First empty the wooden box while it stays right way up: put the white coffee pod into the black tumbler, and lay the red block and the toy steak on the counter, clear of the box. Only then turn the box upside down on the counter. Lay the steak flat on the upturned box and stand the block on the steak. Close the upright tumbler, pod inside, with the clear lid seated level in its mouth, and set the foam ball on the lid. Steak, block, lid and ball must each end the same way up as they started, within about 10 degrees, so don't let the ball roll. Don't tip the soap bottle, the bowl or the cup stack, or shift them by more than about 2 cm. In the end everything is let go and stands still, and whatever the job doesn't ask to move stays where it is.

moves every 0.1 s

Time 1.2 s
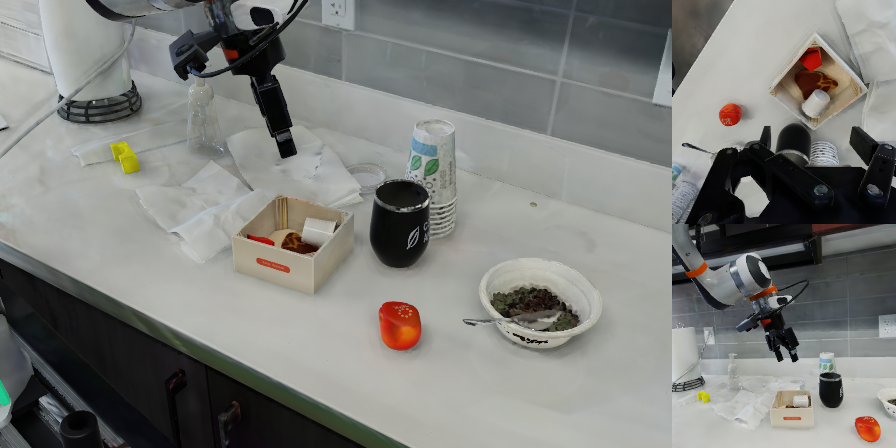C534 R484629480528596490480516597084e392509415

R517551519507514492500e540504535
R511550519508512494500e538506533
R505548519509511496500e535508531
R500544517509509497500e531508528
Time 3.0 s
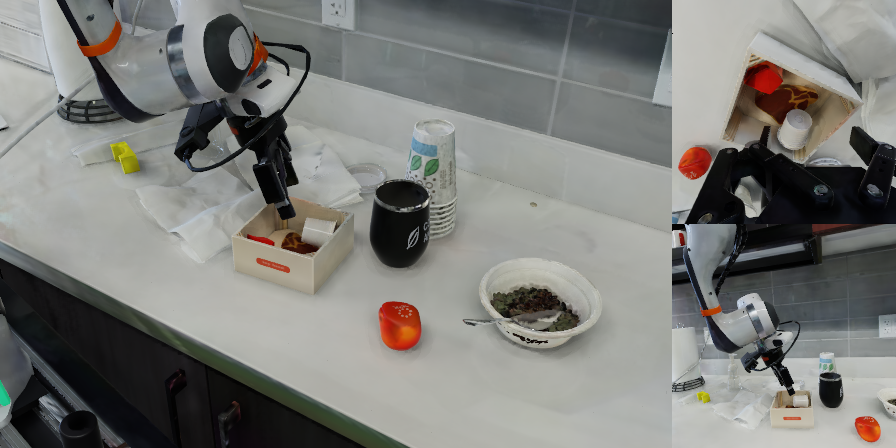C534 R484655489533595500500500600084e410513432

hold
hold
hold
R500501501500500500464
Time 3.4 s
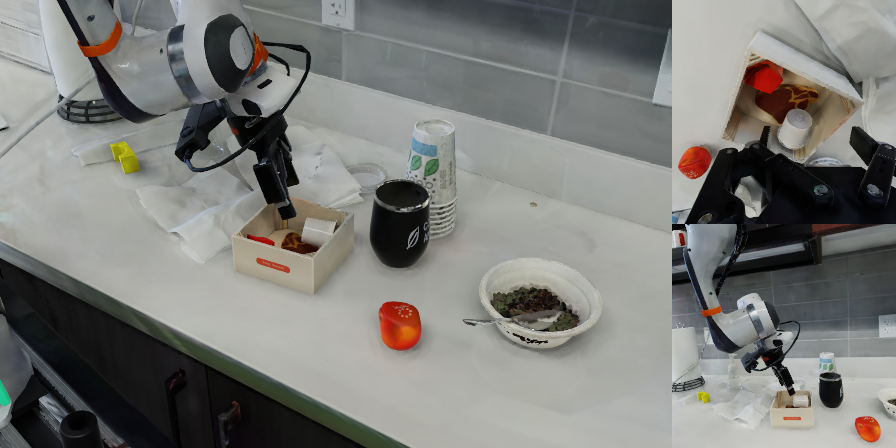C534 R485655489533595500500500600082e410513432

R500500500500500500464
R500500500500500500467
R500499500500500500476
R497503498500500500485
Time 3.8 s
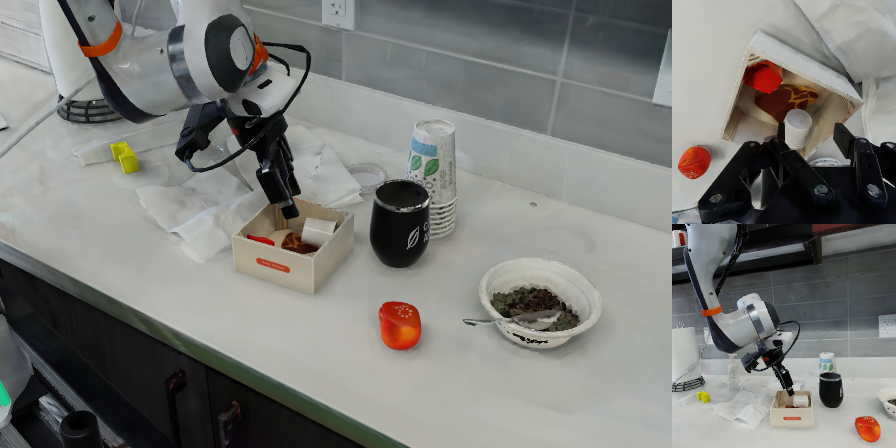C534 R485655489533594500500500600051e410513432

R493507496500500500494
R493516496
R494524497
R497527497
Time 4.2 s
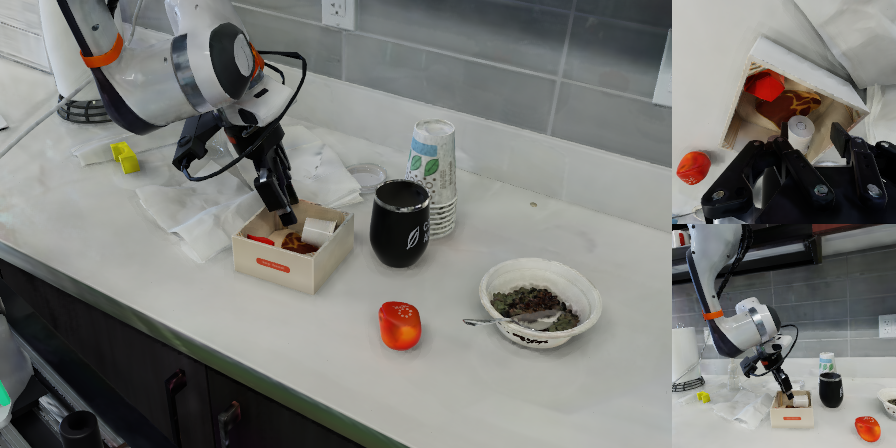C534 R483659488533594500500500600048e412514434

R501528499
R508520500
R513513500
R514507500
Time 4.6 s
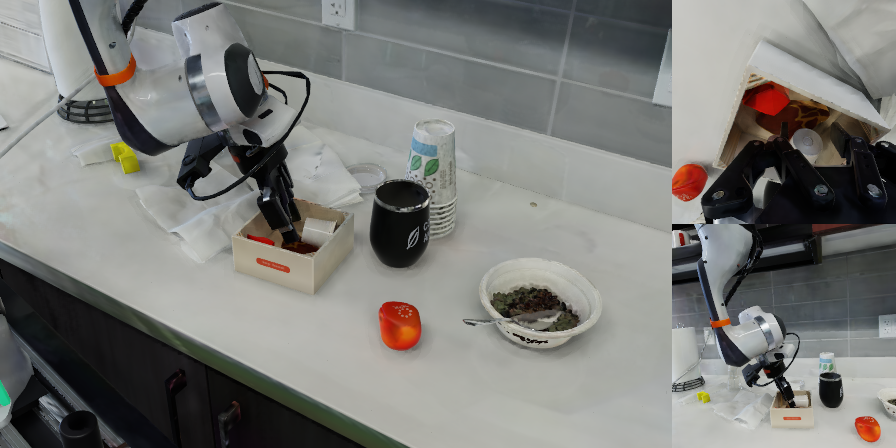C534 R485665487532595499501500600048e417517438

R514503499
R512501498
R512500496
R508499496
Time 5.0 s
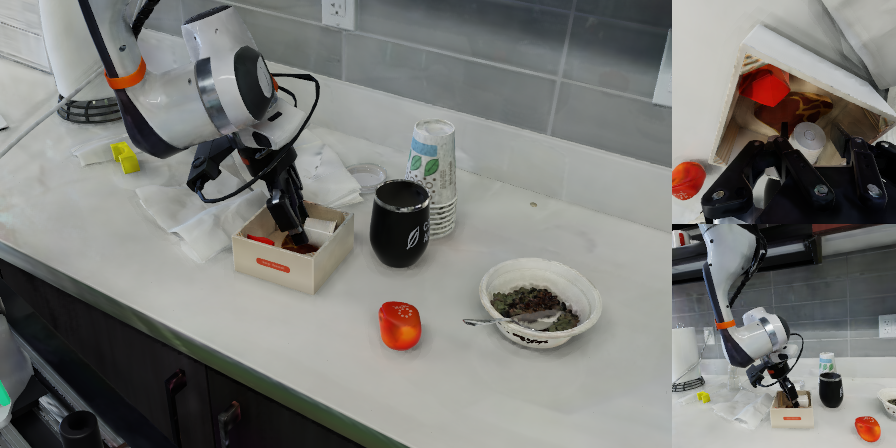C534 R488666487533594499501500600048e418518439

R506499497
R503499498
R502500498
R502500498
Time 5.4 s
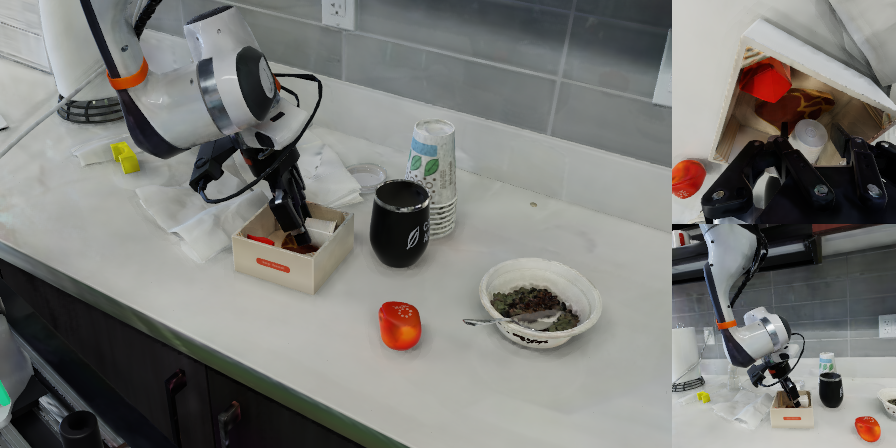C534 R489666487533594499501500600048e419518439

R502500498
R501500498
hold
hold
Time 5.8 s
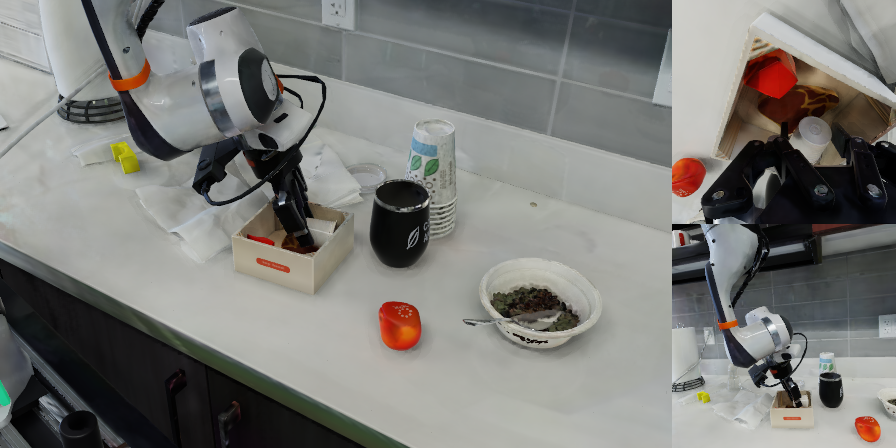C534 R490666486533594500500500600048e419518439

R498500502
R498500502
hold
hold
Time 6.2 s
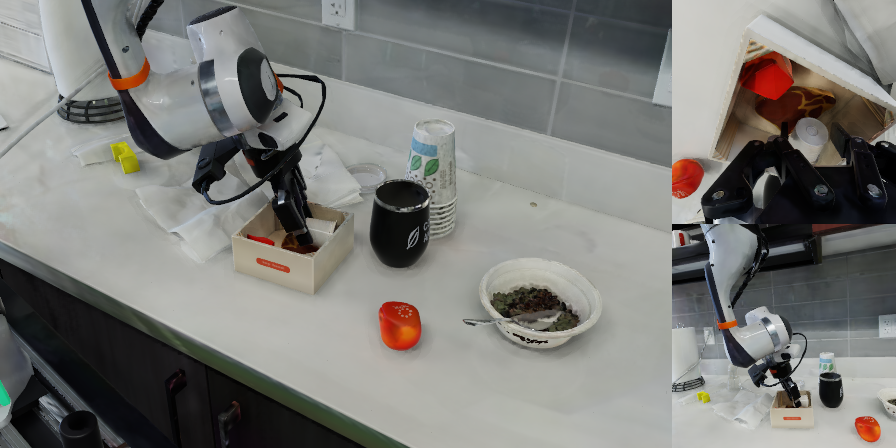C534 R489666487533595500500500600048e419518439

hold
hold
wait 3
R499500499500500500460
R499500499500500500460
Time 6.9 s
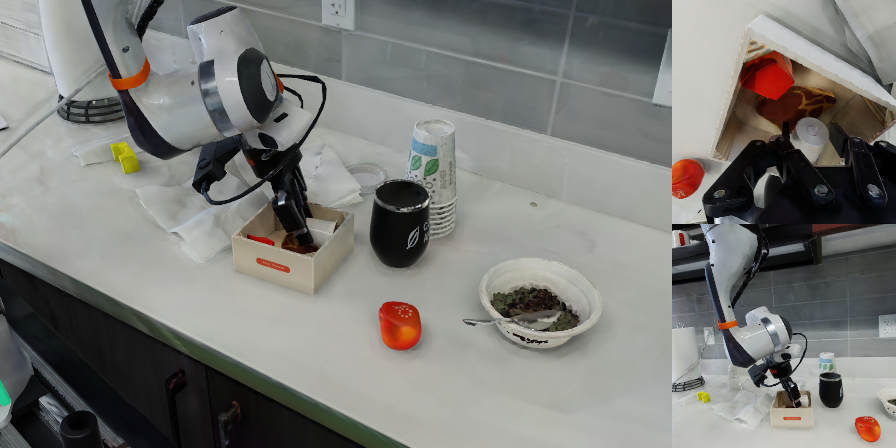C534 R490666486533595500500500600040e419518439

R499500499500500500460
R499500499500500500464
R496492497500500500467
R492484495500500500467
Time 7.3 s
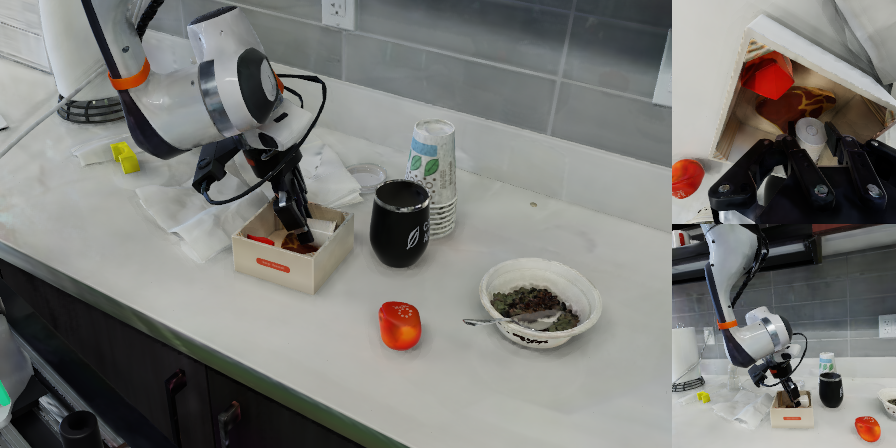C534 R489666486532595500500500600033e418517438

R490471494500500500467
R489459493
R490451492
R490447491
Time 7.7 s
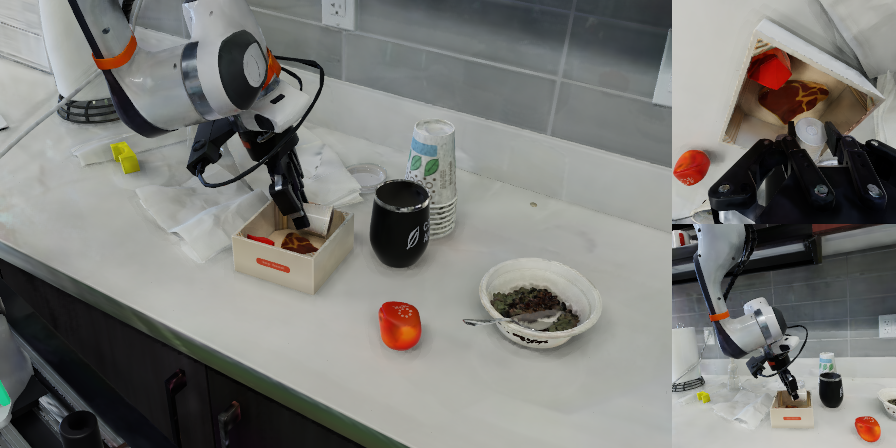C534 R488657486532595501500499600033e413514433

R497445490498497503490
R504445489498494506490
R520446489497490512490
R520457493497490512490
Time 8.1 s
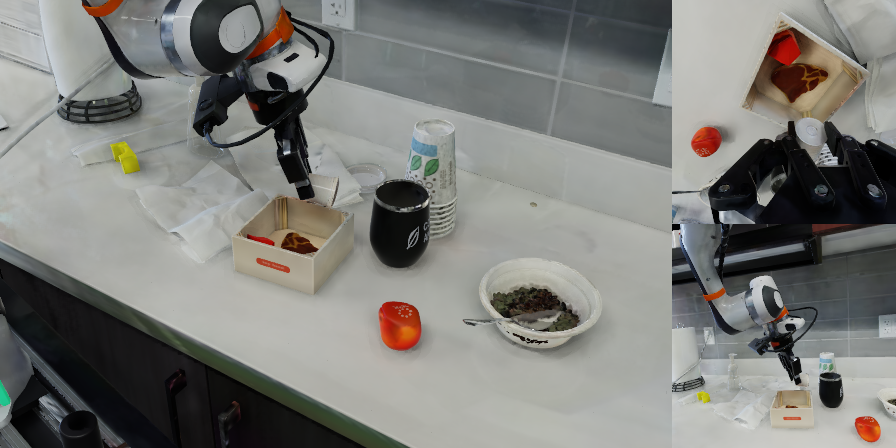C534 R491643483525597501495501600033e404511425

R536455496497486518490
R551458499495482523490
R567458500495479528490
R573470503495481525490
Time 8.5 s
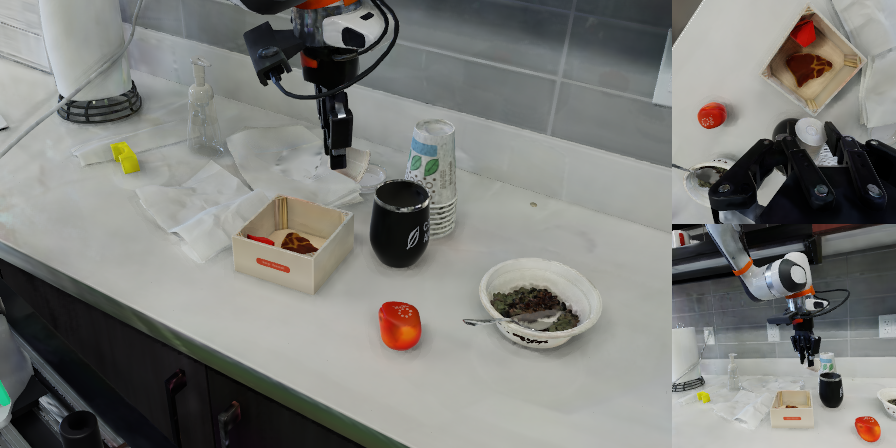C534 R502629480502600500478500598033e408512426

R573487505495484520490
R557508505495489514490
R541519505495493510490
R526516504496496507490
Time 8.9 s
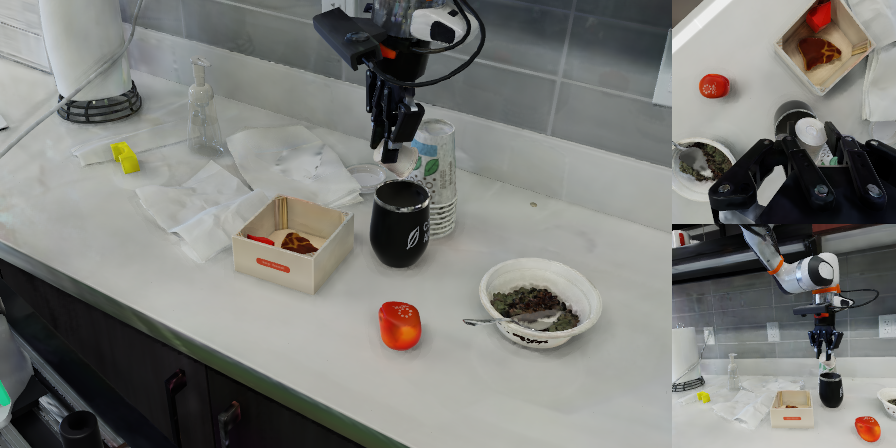C534 R516630481488599497466499594033e422518437

R516507503497498504490
R511498502
R508493501
R506491499
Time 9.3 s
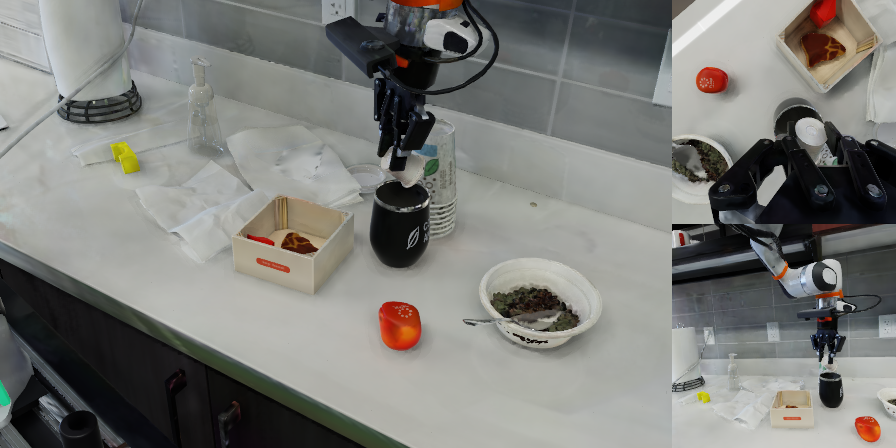C534 R518632482486599495464499593033e426521440

R505493499
R505495499
R504498499
R502501499
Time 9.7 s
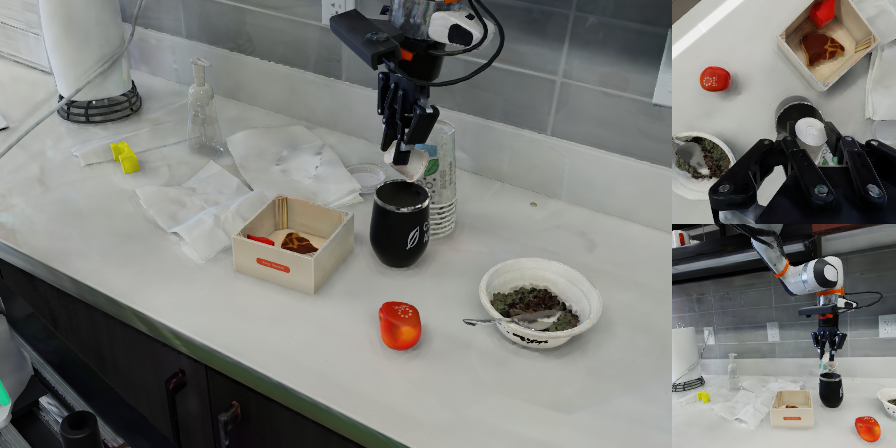C534 R520630481485599495465499594033e426521440

R501502499
hold
hold
hold
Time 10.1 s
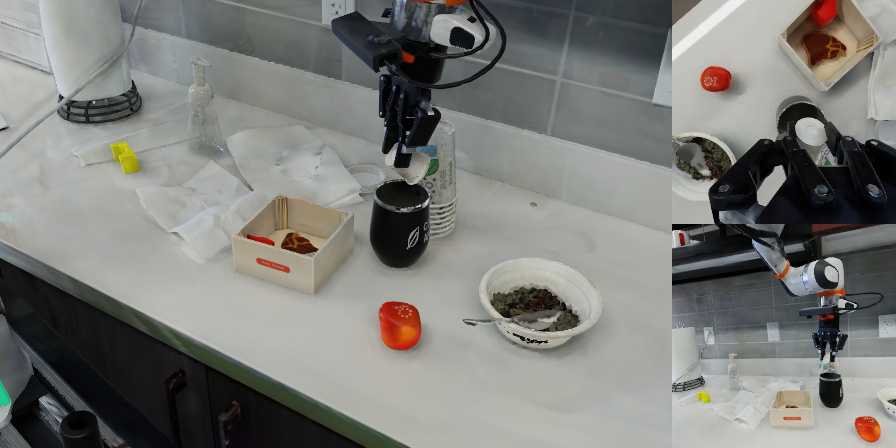C534 R520631481485599495465500594033e427522440

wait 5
R499508501
R499516501
R500524501
R501531500
R502534501
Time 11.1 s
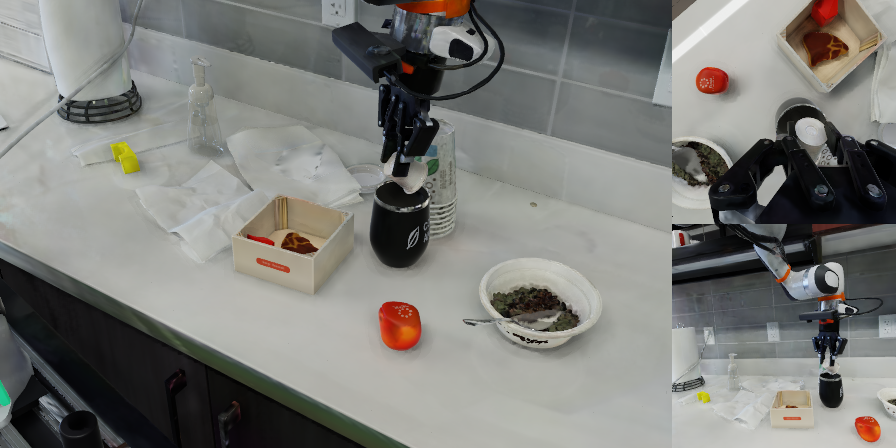C534 R519635481484599494465500594033e428523441

R501534501
R501530501
R501526501
R501523502
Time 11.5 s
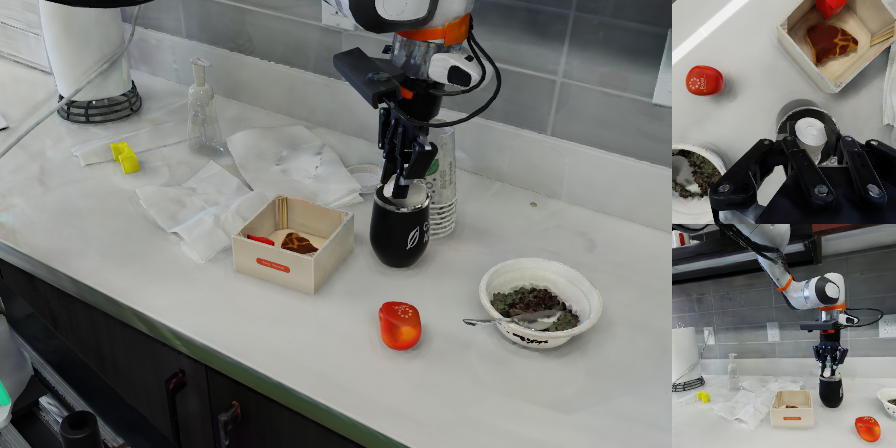C534 R520644481484598493466501594033e431526444

R500522502
R500521502
R500521502
R500520502502499498490
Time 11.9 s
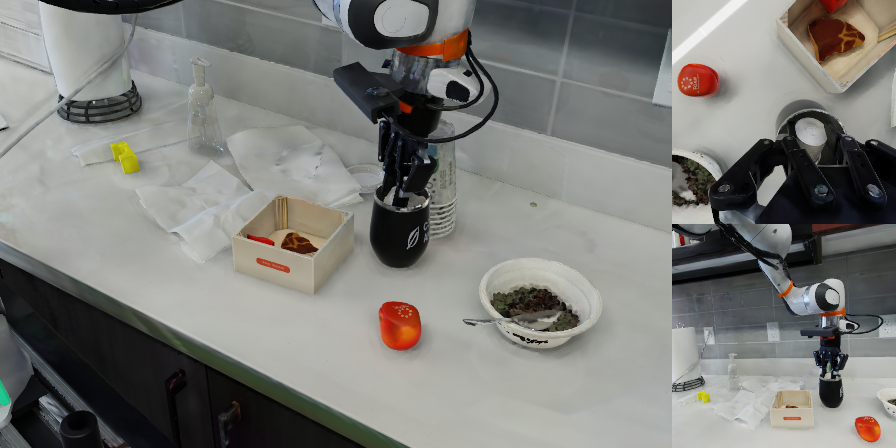C534 R520649481484598493467501594033e432527445

R500520502502499498490
R499515502502498498490
R499511502502498499490
R499507502502498499490
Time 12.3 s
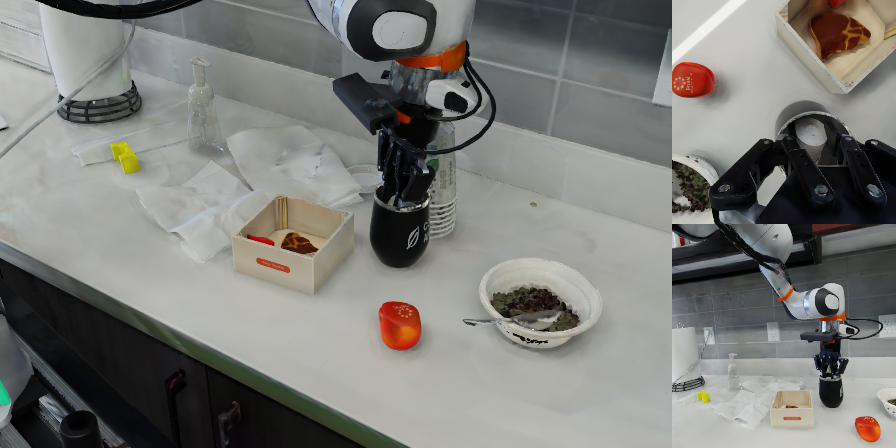C534 R520652481484598493467501594033e433528446

R500504502502498499490
R500504502502498498490
R500504502502498498490
R499504501
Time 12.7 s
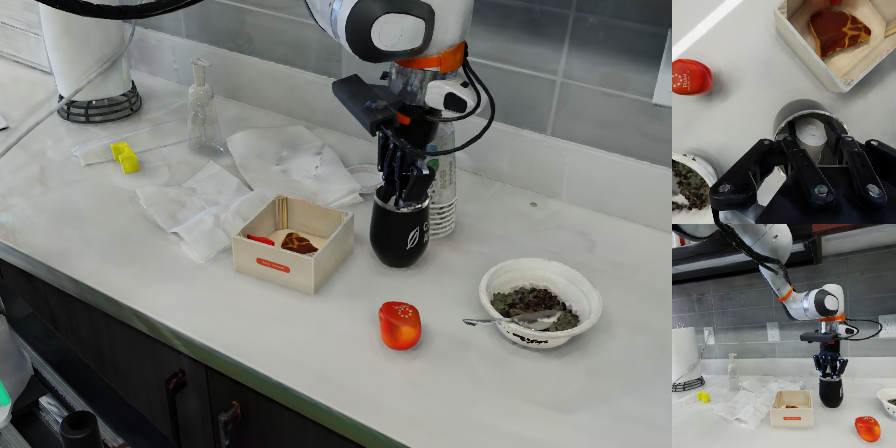C534 R520653482485599494466501594033e433528446

R499502499
hold
R500498498
R499498499
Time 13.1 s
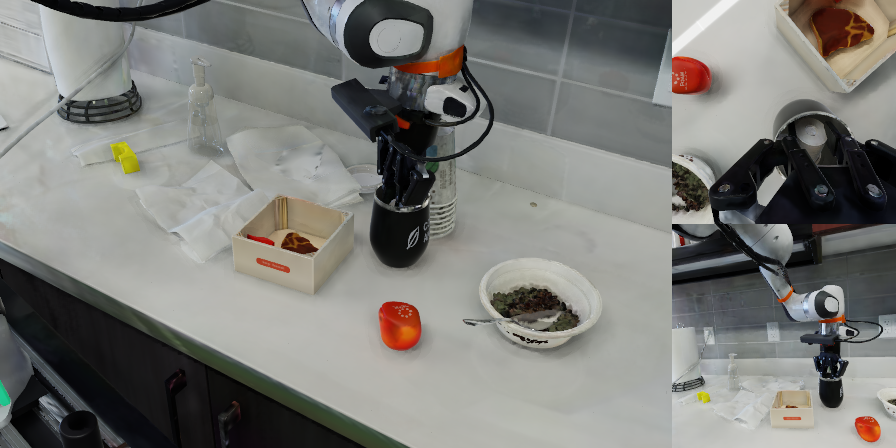C534 R520654481486599494465500594033e433528445

R499497500
R498497500
R499498500
hold
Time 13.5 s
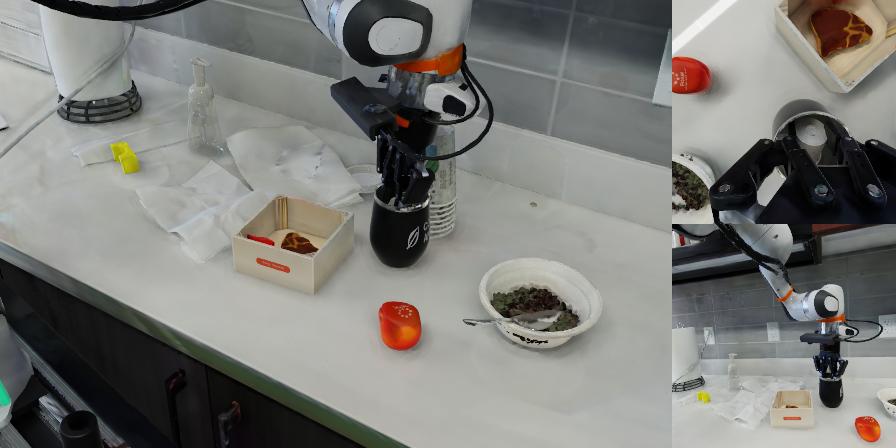C534 R520653481486599495465500594033e433528445

hold
hold
hold
R500500500500500500514
R500500500500500500511
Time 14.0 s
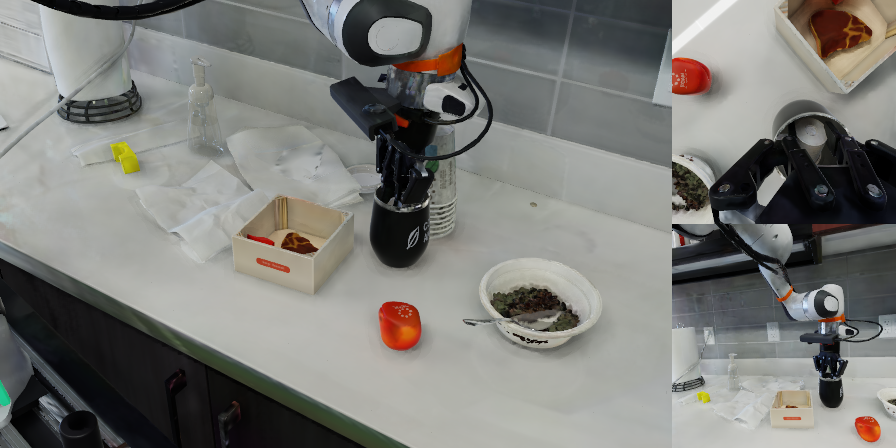C534 R520653481486599495465500594035e433528445

R500500500500500500511
R500500500500500500506
R505495502
R510489503
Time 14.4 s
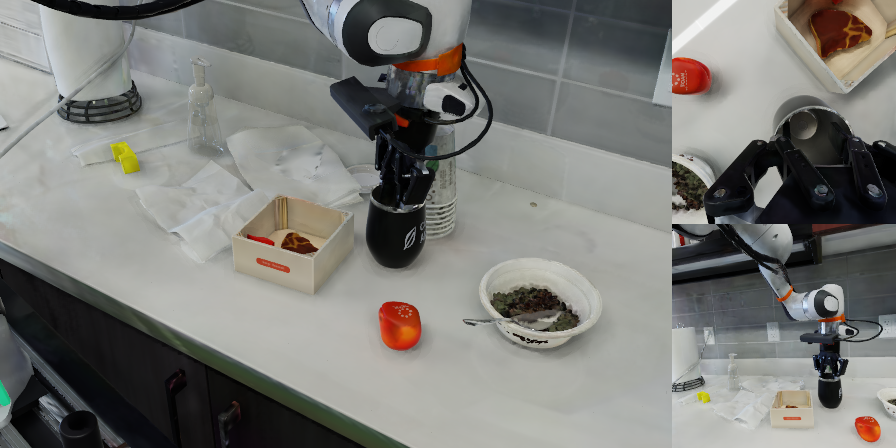C534 R520653482486599495465500594044e433528445

R512477504
R512467504
R503465502
R496467500499498501500
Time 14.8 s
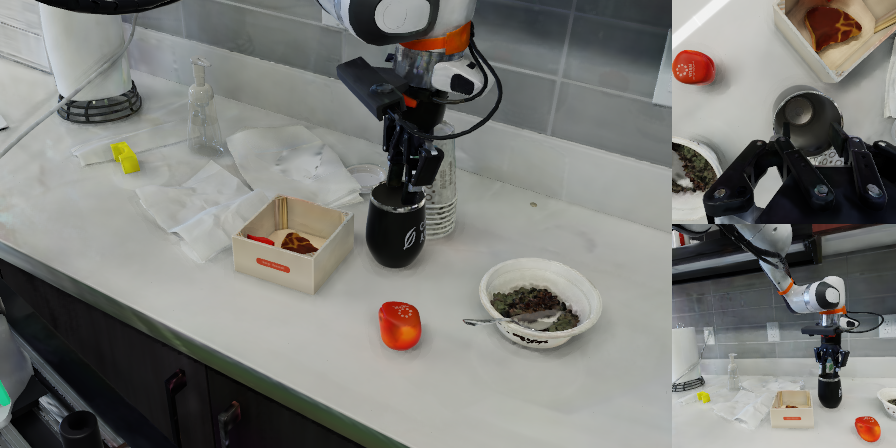C534 R523646483487599496465499594044e432527444

R475476496499494500500
R457483493499491499500
R433493489501485497500
R417499488502480494500
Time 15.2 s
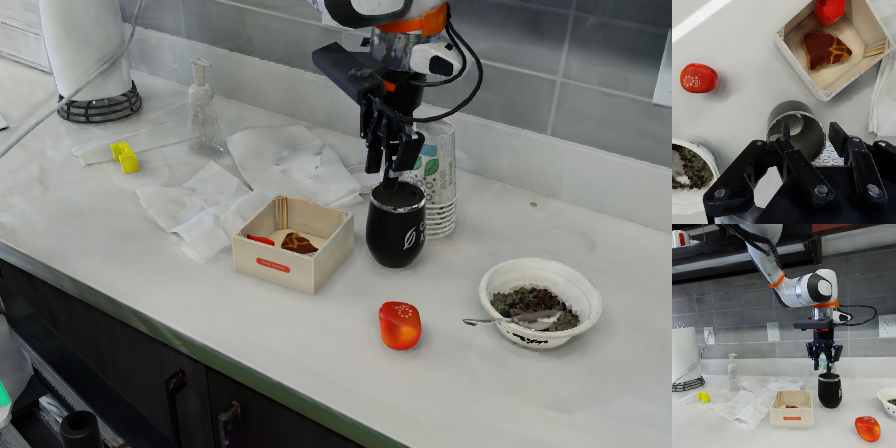C534 R513641482489599496457499590044e423520438

R407506486504476493500
R402511485504475492500
R413517485504478493500
R424521485504481493500
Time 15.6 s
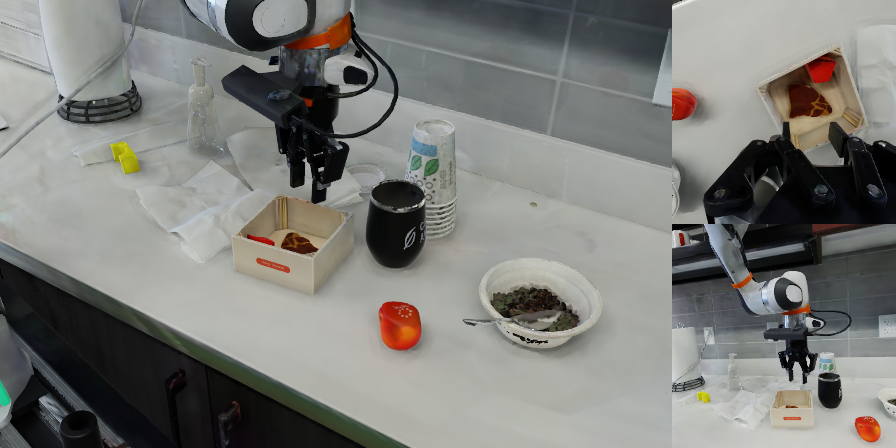C534 R487645480496600498437499578044e409512429

R448521489503487495500
R467520492502491496500
R485513496501494498500
R496506499501496498500
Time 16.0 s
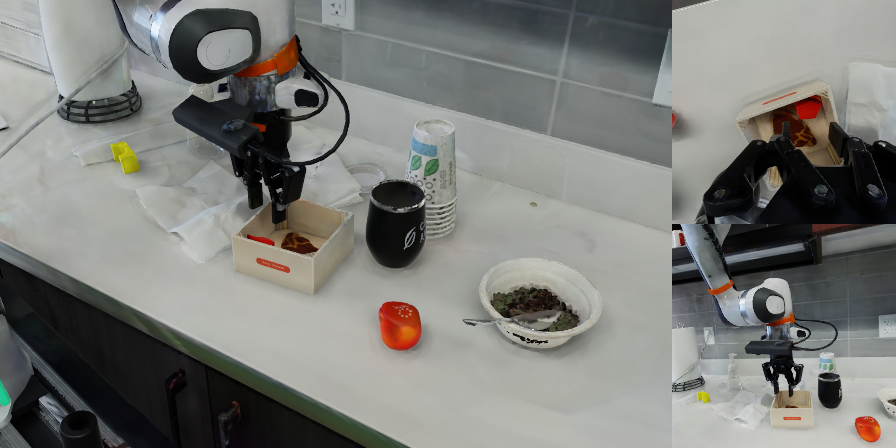C534 R475651477499600500431499572044e403510424

R501501501
R503499502
R503499502
R502499502
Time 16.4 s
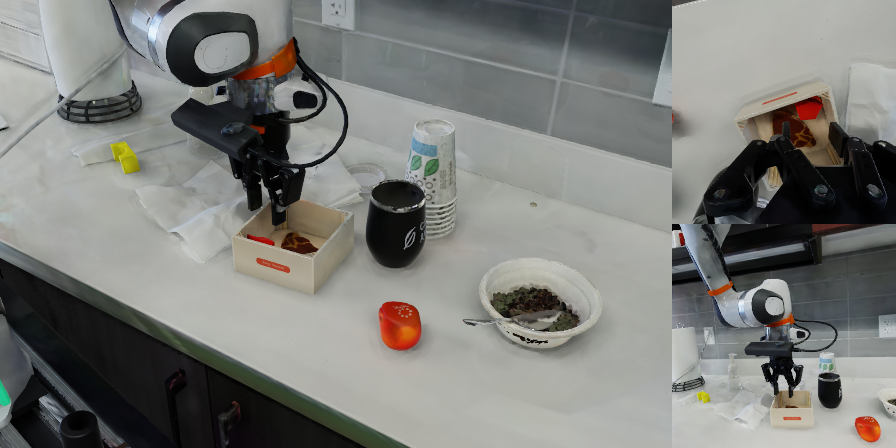C534 R476652477500600501430500571044e403510424

R502499501
R502499501
hold
hold
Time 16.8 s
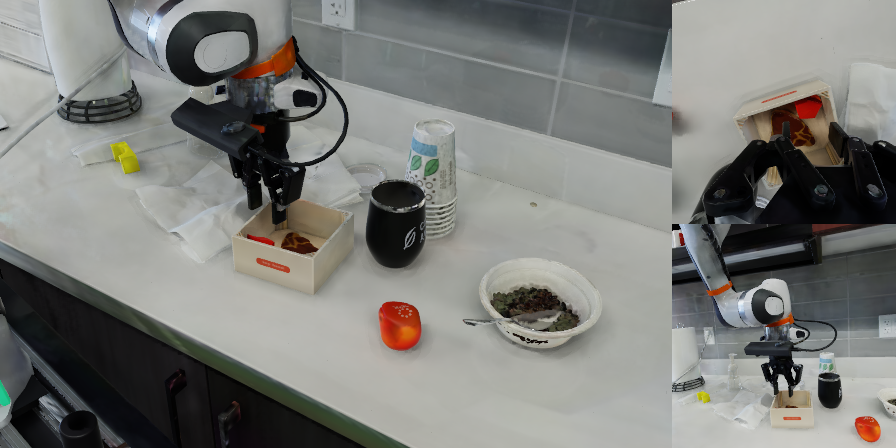C534 R476651477501600501429500570044e403510424

hold
hold
hold
hold
R507506507500501501494
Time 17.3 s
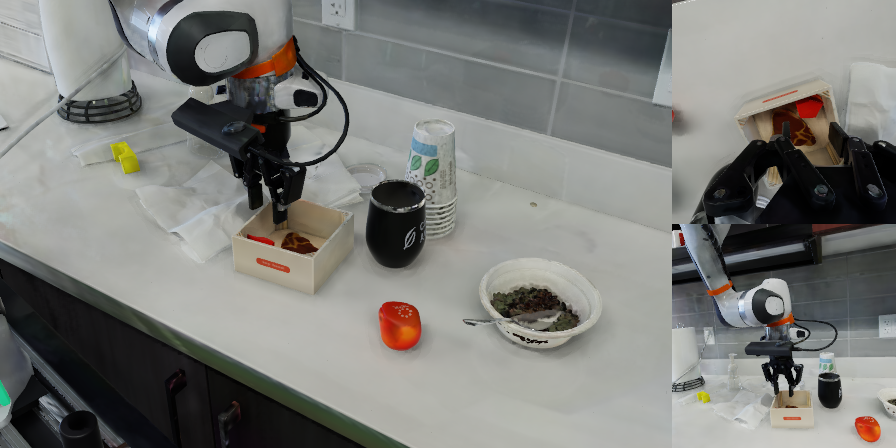C534 R476651477501600501429500571043e403510425

R513512513500501501494
R515522516499502501495
R515532517
R511540514
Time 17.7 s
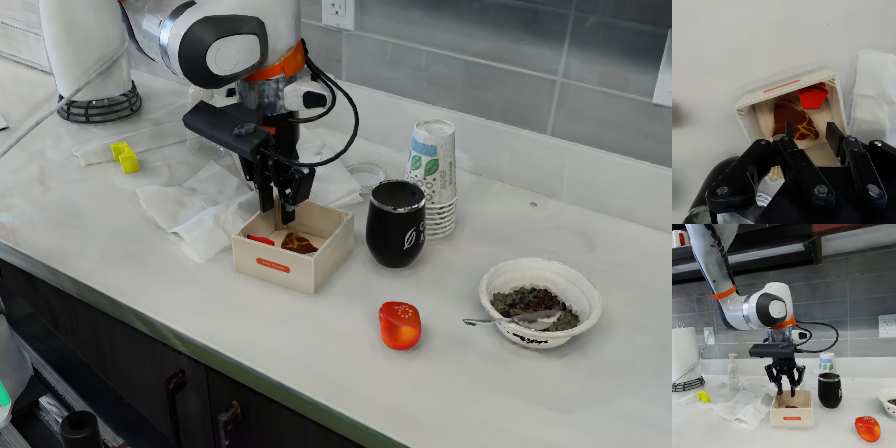C534 R479654480502600500429501570038e407512429

R506544511500503502500
R499537506500502502500
R492529503
R488518500
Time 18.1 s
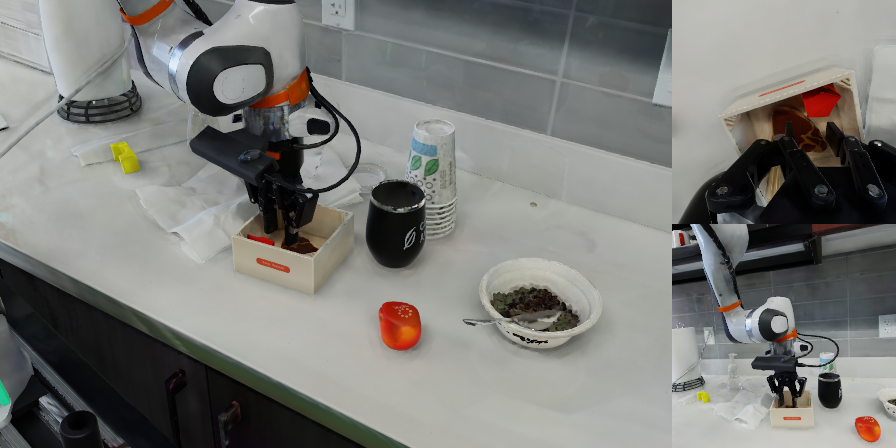C534 R480664480501600499429502571038e413515435

R486510497
R485506495
R484504493
R486503495
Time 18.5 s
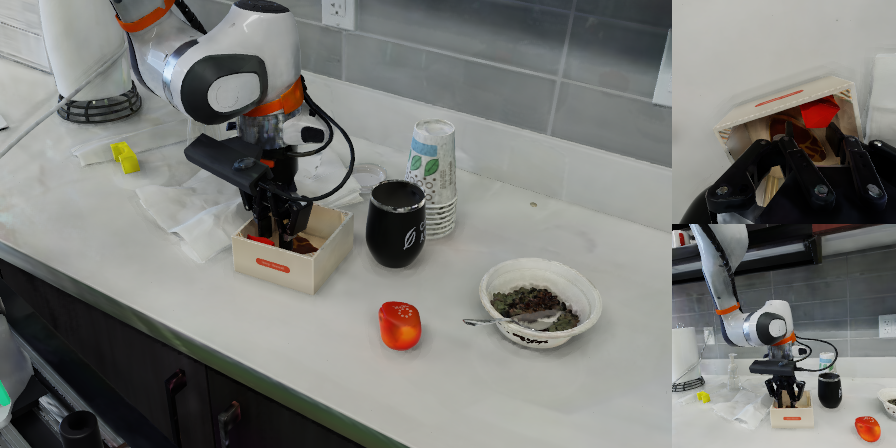C534 R478666479501600499429502571038e414515436

R489501497
R492500498
R493499499
R493500499
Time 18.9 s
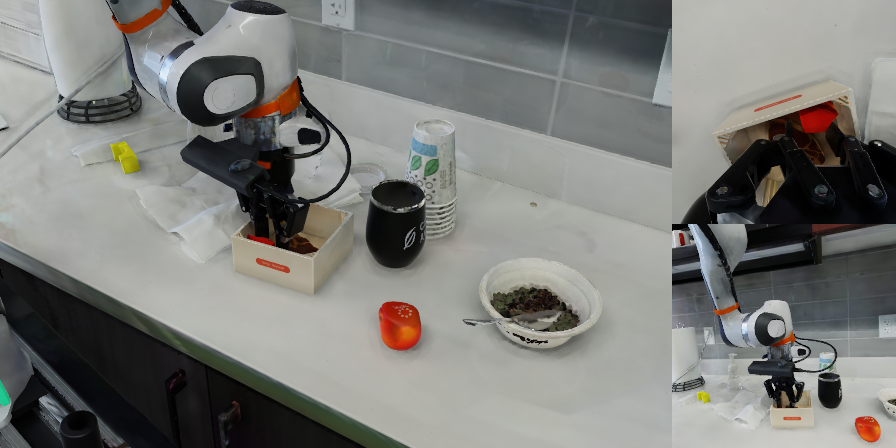C534 R477666478501600499429501571038e413515435

R493500499
R494500500
R496500500
hold
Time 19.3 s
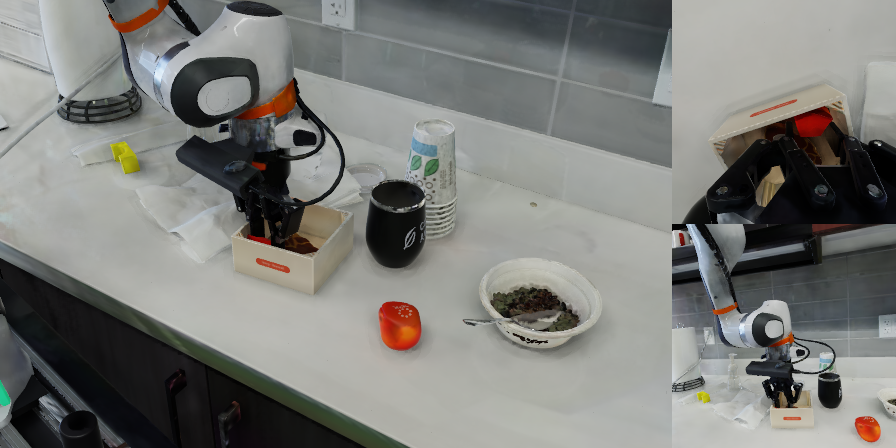C534 R475666478500600500430500571038e412514435

hold
hold
hold
hold
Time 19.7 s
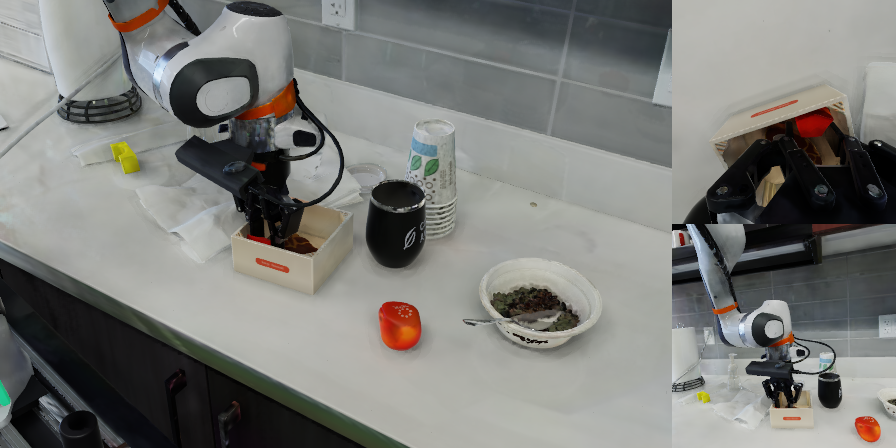C534 R475666478500600500430500572038e412514434

hold
hold
R500500501500500500462
R501500500500500500462
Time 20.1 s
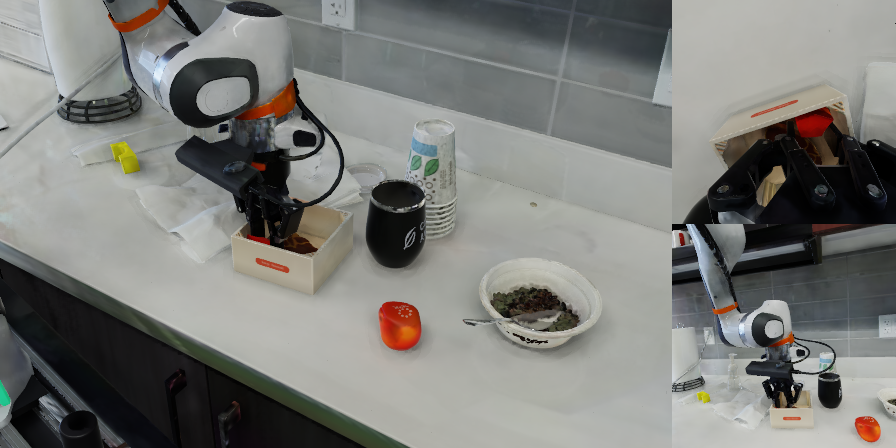C534 R475666478500600500430500572032e412514434

R501500500500500500465
R501500500500500500470
R503500503500500500470
R506499505500500500470
R508492507
R510485508
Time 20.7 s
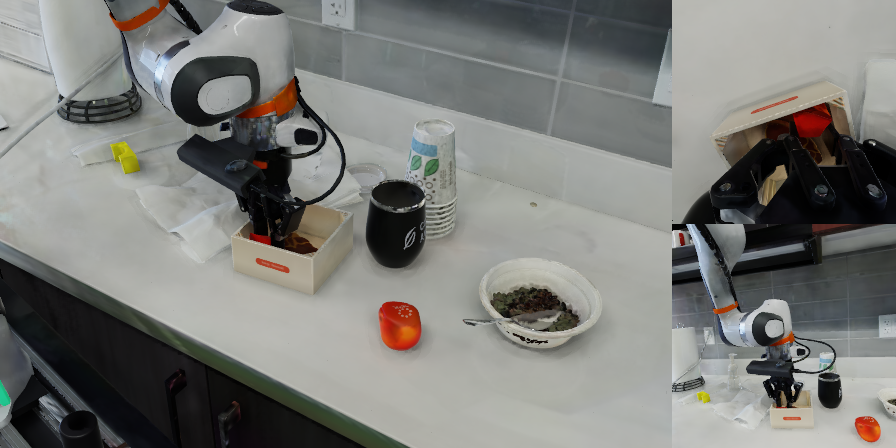C534 R476665479501600501430500572030e412514434

R509475507
R506466505
R504459502
R502455500
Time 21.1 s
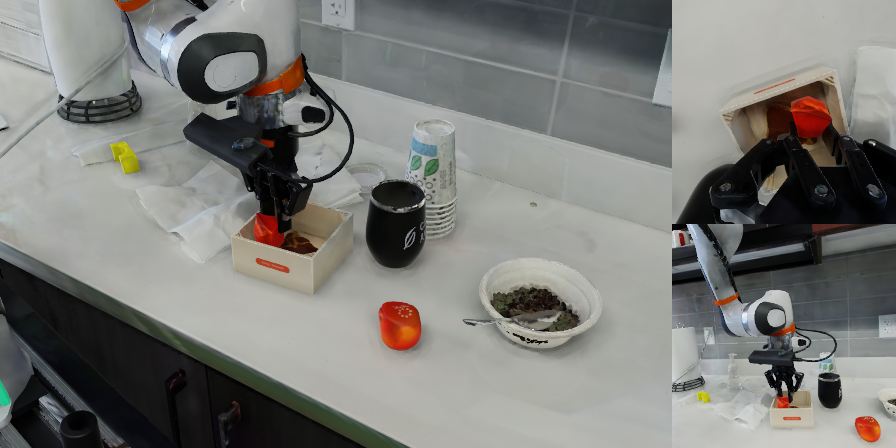C534 R478658481501600502430499571030e409513431

R504453497498503501490
R506453494497506501490
R518450488497514501490
R528447484497520500490
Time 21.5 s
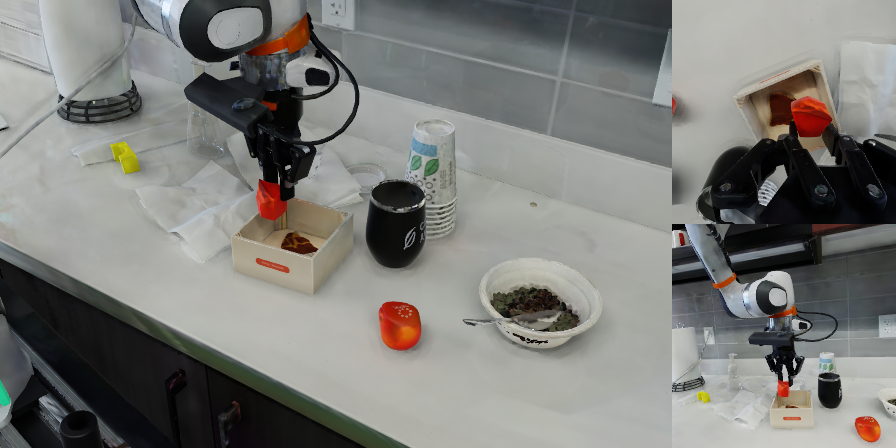C534 R481643482500600504435497576030e402510424

R546449476496530500490
R559453470496536501490
R570465466496542502490
R577476464495546502490
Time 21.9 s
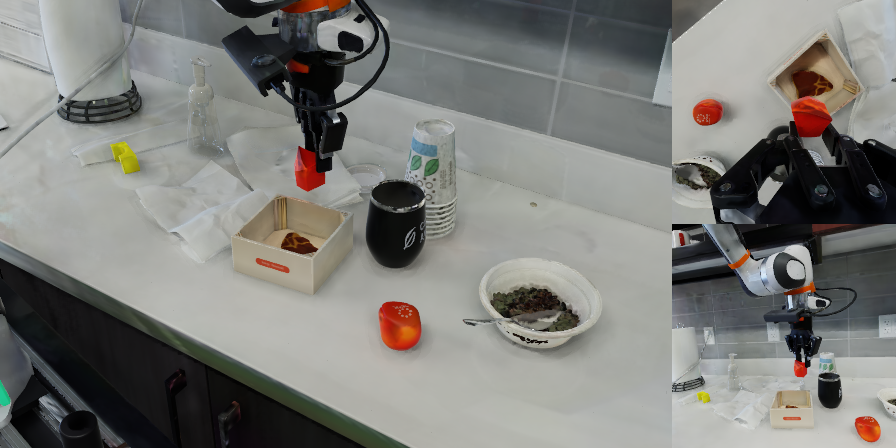C534 R497628474502600505466496594030e402510421

R580495465495550503490
R582510468495551504490
R579530472496551504490
R576544474496551505490
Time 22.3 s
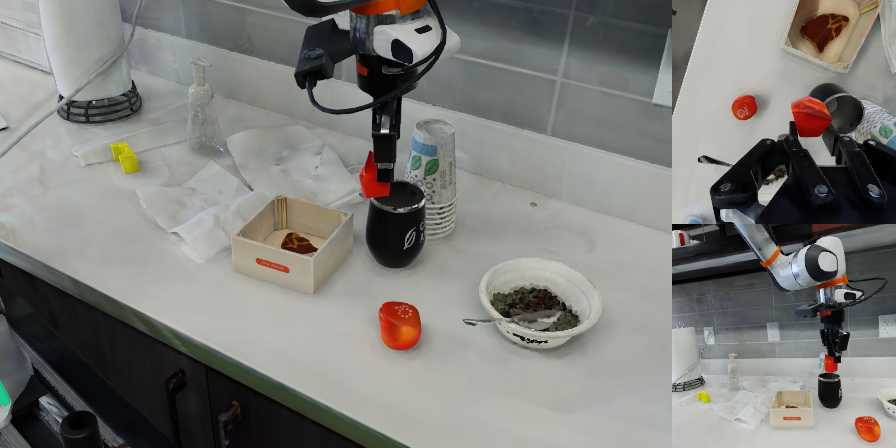C534 R518628464503600504516496599030e413513426

R566561479496549504490
R558572483496546503490
R545577489497539502490
R534577493497533501490
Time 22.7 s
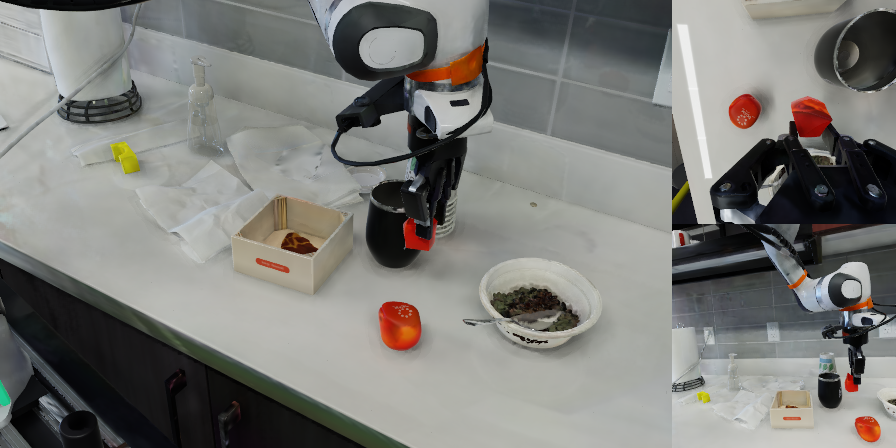C534 R531644458501600503553497585030e428521434

R524565496497525501490
R518553498497519501490
R515537500498512500490
R512526500498507500490
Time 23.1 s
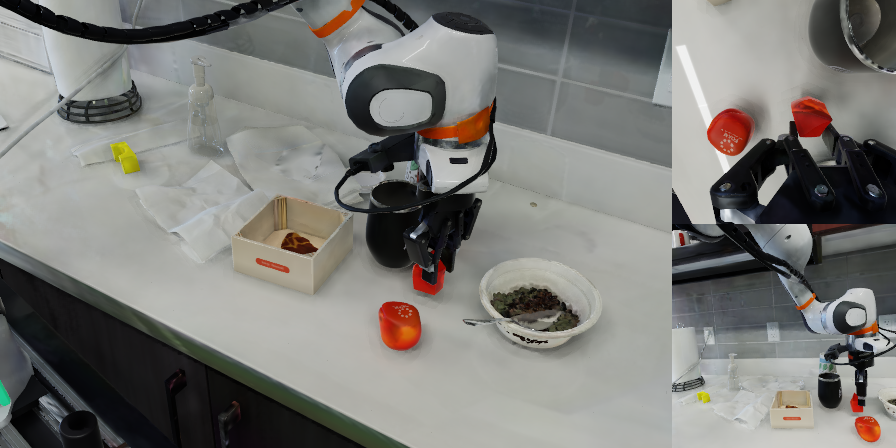C534 R535662457500600501569499572030e438530440

R510518501498504500490
R508513501499503500490
R508510502499503500490
R507507501
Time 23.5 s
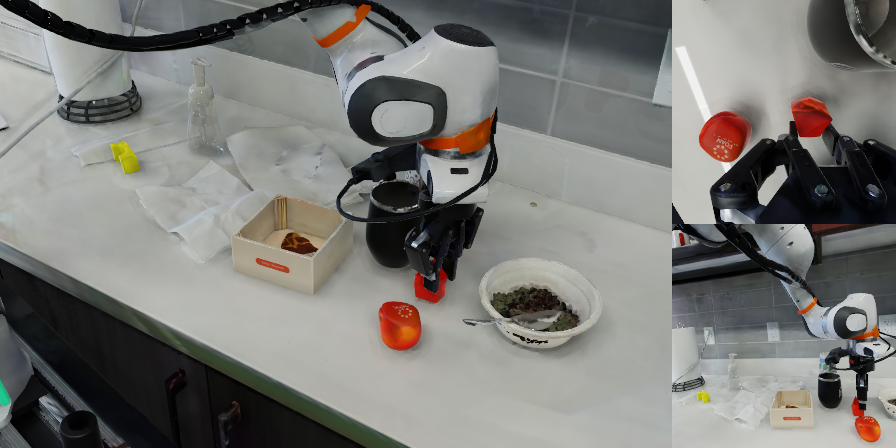C534 R535665457500600501570499571030e440532441

R507506501
R506506501
R506506501
R506506501
R505505501
